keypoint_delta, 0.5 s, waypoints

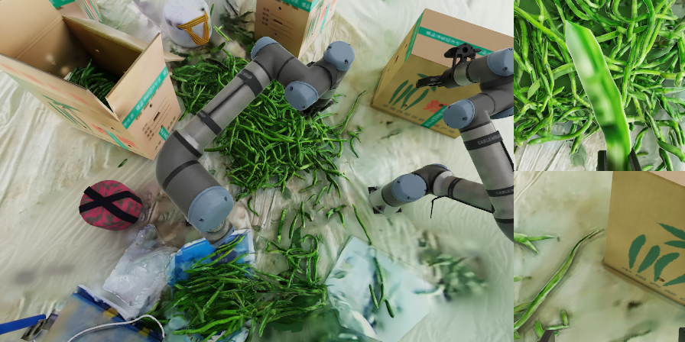R 716 795 682, -2 88 47, 100 -1 7, 87. L 219 782 519, -2 100 8, 96 -1 28, 17. Camera 1196, 3 93 35, 100 -4 0

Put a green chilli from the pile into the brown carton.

R500500500496500500504500500 L284386550489499510500498508
